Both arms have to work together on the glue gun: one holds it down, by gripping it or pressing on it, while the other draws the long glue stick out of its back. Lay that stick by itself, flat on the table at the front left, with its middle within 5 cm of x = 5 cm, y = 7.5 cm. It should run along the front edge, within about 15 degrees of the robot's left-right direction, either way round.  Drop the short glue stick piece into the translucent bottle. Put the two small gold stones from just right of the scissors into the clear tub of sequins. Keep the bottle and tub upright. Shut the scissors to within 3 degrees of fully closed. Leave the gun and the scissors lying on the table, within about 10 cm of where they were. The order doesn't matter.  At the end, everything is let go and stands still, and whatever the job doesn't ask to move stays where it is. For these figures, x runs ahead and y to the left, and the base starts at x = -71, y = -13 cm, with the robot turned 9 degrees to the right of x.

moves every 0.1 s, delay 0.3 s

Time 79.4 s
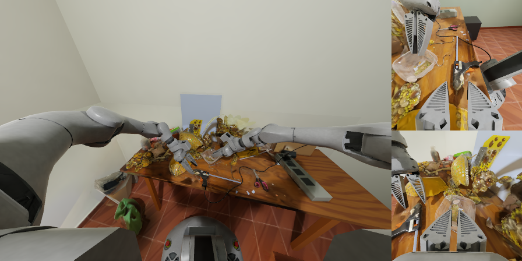C530 R528642404444570545561497579019e617553297 L499654376554582481467500405059e435532326 E500530

R515501449499488498500e517500468 L504503500501501499493
R513503453499489498500e513501471 L502501501501501500493
R511519459498492499500 L500500501500500500475
R507524472499494500500 L500500501500500500479
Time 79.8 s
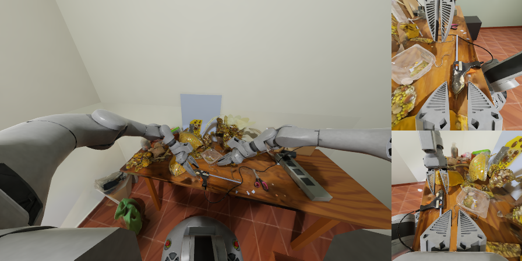C530 R533641381440573533544496590019e626549286 L502658375554582481467500406058e436534326 E500530

R503522485499497500500 L500500501500500500492
R502520494 L500500501500500500492
R501512498 L500500500500500500492
R501505499
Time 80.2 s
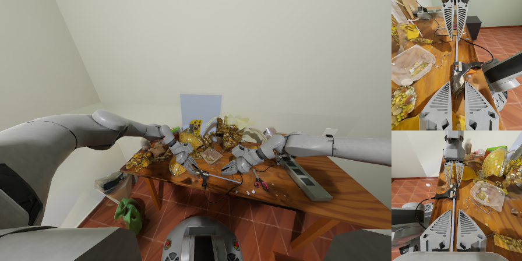C530 R536647367438574525534497594019e629550278 L502658376554582481467501406040e436535326 E500530

hold
R501501501
R501501501
hold
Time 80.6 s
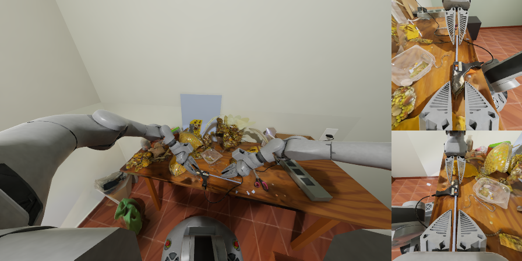C530 R536650366438574524534497594019e629551278 L502658375555582481467501406040e437535326 E500530

hold
R500508500
R500514499
R500516498
R500515499
R500509500500500499481
R499503500500500499481
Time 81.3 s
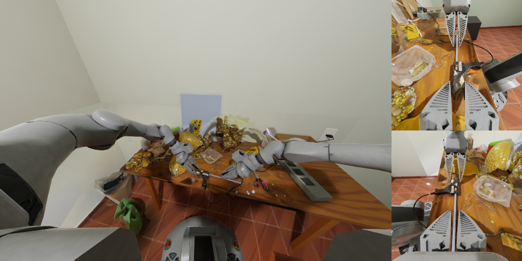C530 R537654366438574525534497594019e628552278 L502658375555582481467501406039e436535326 E500530

R500501500499500500494
R500501499499500500495
R500500500500500500495
hold
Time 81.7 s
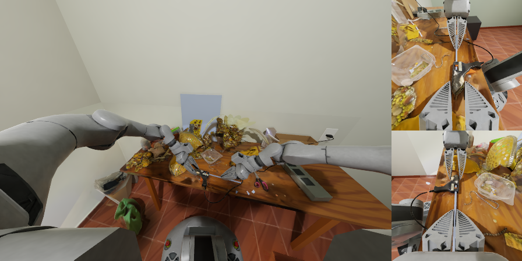C530 R537657366438574525534497594006e628553279 L502658375554582481467501406039e436535326 E500530

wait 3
R506500498
R513500496
R519501494
R521501493
R522501493
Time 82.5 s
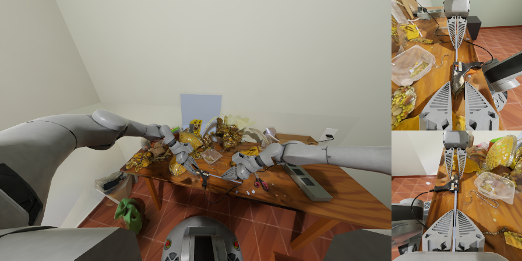C530 R537657366438575525534497594005e628553279 L502658375554582481467501406039e436535326 E500530

R523501493
R523501493
R523501493
R517491495
